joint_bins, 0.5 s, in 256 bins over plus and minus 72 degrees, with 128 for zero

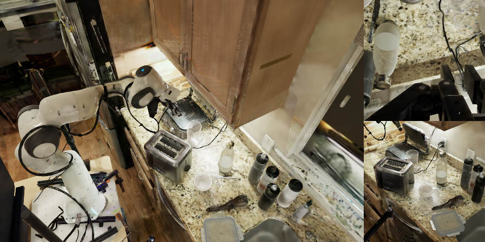R joints 15 -20 -2 -125 -8 132 24, 555 105 456, 44 1 -90, 12 99 7, 19. Camera 258 -706 1340, 24 63 -74, 93 -36 0

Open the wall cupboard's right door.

133 130 139 144 123 129 127 115
